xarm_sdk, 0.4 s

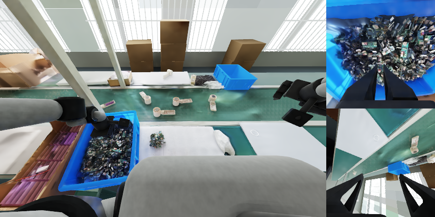R 337 -429 298, 42 -41 -81, 71 71 0, 89. L 302 314 115, -2 -1 -100, -100 -7 2, 14. Base. Camera 64 61 553, 69 0 -72, 0 -100 0
right.set_servo_cartesian([337.4, -429.2, 298.0, 179.8, 35.6, 135.0])
right.set_gripper_position(840)
left.set_servo_cartesian([301.9, 314.3, 115.2, 178.9, -0.6, -86.1])
left.set_gripper_position(130)
base.move(0.0, 0.0, 0.0)

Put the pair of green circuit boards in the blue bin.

right.set_servo_cartesian([337.4, -429.2, 297.9, 179.7, 35.6, 135.0])
left.set_servo_cartesian([303.7, 316.4, 106.5, 179.8, 0.0, -86.1])
left.set_gripper_position(78)
